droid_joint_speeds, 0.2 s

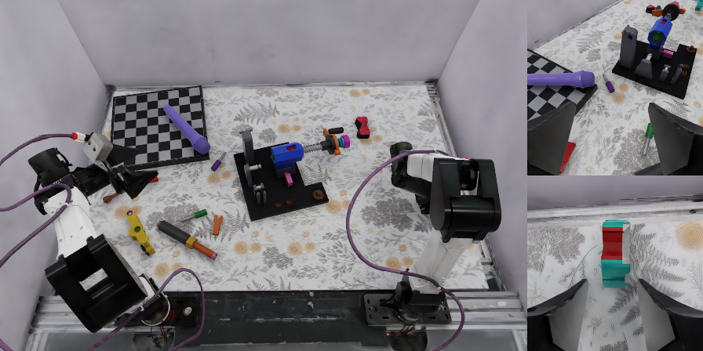R joints -3 105 54 -40 60 91, 281 -449 42, -5 -87 -50, -100 6 0, 51. L joints 37 73 51 -30 83 51, 299 323 235, 65 -75 -9, -76 -66 1, 79. Camera -181 24 963, 51 2 -86, 0 -100 -2

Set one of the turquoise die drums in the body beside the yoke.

[0.00, 0.00, 0.00, -0.01, 0.00, 0.00, 0.46, 0.00, 0.00, 0.00, 0.00, 0.00, 0.00, 0.15]
